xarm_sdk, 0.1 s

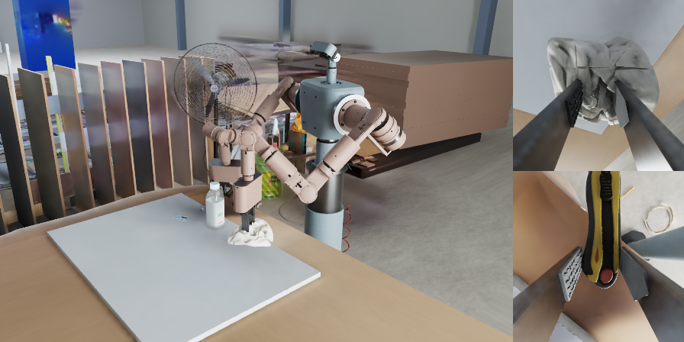R 398 -164 58, -19 -32 -93, -86 50 1, 43. L 485 331 133, 0 0 -100, -72 -70 0, 33. Camera 948 1677 863, -32 -88 -34, -94 34 0
right.set_servo_cartesian([398.4, -163.7, 57.7, 179.6, -22.0, -120.0])
right.set_gripper_position(448)
left.set_servo_cartesian([485.0, 330.6, 133.1, -179.9, 0.1, -45.7])
left.set_gripper_position(339)

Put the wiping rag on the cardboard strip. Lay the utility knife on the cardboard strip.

right.set_servo_cartesian([399.0, -162.3, 57.7, 179.5, -22.0, -111.6])
right.set_gripper_position(263)
left.set_servo_cartesian([479.9, 313.0, 133.0, -179.9, 0.1, -47.3])
left.set_gripper_position(186)
